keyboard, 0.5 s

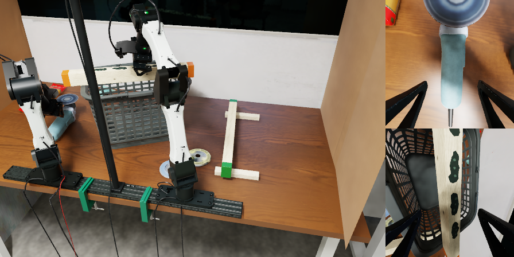R -207 488 1170, -28 83 49, -14 -54 83, 97. L -616 749 1203, 6 88 46, 100 -2 -9, 83. Camera 853, 0 56 83, 100 -1 0

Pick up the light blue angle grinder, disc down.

R> w1
